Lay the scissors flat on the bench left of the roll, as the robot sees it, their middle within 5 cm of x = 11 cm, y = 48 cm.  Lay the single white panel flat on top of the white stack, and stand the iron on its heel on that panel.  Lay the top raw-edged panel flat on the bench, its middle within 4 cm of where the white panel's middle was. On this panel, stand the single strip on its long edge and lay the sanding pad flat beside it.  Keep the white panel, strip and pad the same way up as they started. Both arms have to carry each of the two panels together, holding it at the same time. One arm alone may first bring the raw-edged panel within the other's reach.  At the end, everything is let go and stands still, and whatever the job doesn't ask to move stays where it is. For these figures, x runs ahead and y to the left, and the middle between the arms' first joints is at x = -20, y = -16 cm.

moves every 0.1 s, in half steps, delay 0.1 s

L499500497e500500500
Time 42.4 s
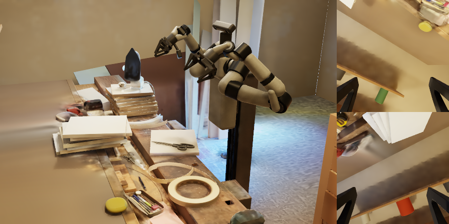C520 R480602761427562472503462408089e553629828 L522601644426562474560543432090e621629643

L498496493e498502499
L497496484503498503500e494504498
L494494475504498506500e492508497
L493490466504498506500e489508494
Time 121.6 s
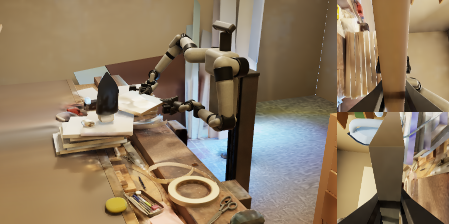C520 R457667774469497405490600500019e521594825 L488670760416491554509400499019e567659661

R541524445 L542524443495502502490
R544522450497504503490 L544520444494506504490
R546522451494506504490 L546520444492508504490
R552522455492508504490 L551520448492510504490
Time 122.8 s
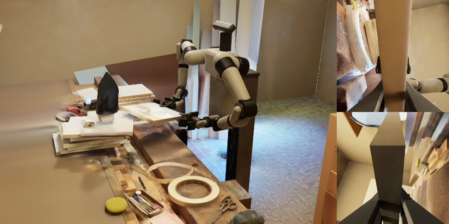C520 R489677751449480416481598489019e526603827 L516680731431494572518402510019e583631633

R569512474495516502490 L559506460492520504490
R570514472496514501490 L561506462493518502490
R570518472499514497490 L562508463496518499490
R567522473502512494490 L562514465499516496490
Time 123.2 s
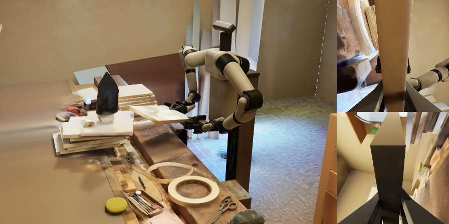C520 R504680746439478424480597488019e530614827 L528682722441498580519402511019e587620629

R567526473503510492490 L560514469503514492490
R561538473507506488490 L559524473507510488490
R557546472509504482490 L556530474508508484490
R544556472514498480490 L549542477511502481490
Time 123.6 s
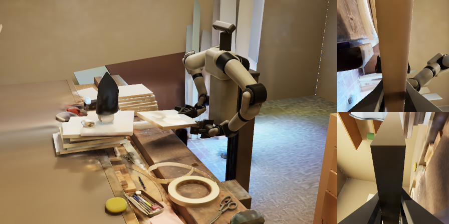C520 R514686742433485427488599491019e534621827 L537686717445500583512401508019e589616628

R536562471515494478490 L541548481514498480490
R519540482511494487490 L525530490510498489490
R510536484509494493490 L516526497509498493490
R504536484509492493490 L512532496509496493490
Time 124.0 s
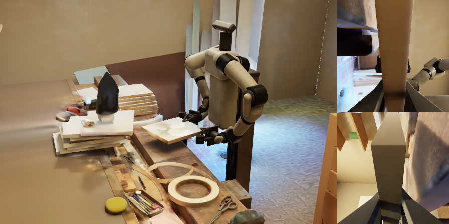C520 R518695739434498425499600498018e537627826 L542694714443501582501400502019e590619629

R502542484509492493490 L512536496510496491490
R500526487506494496490 L506518500506498496490
R497520490504496499490 L503514499
R498518493504496499490 L502514501504500501490
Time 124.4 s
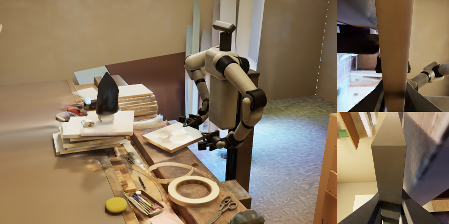C520 R519702737436504423505600501018e537630826 L543701713441501581495400498019e590623630

R500520494504496499490 L504516501504500499490
R501518492 L504512501
R499516491502496501490 L502510501504500499490
R498514493 L501508503
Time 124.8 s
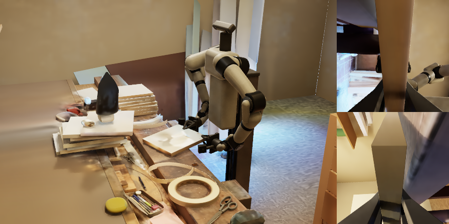C520 R519705736437506422506600502018e538631825 L543704713441501580494400497019e589626631

R502514494 L503508503
R502512494 L503506503e509512503
R504508495 L505502504e510508502
R506506496 L509500503
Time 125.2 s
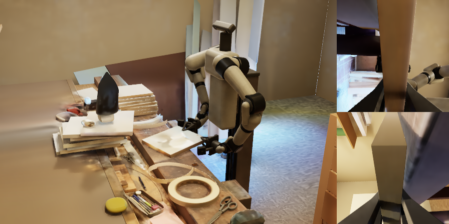C520 R518707736437505422505600502018e538633825 L542706713441500580496400497019e590628631

R508504496 L510500502
R508504496 L510500502
R508504496 L509500503
R508504496 L510500502
R507506498 L509500503
R505504498 L508500503
R504504499 L508500503
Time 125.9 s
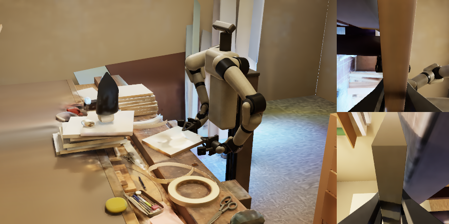C520 R518707736437505422504600502018e538633824 L542706713441500580495400497019e590628631

R504504499 L508500503
L505498504
L505498504
L505498504
L504498506
R500500500503500499540 L505500504501500498540
R500500500503500499540 L504500506501500498540
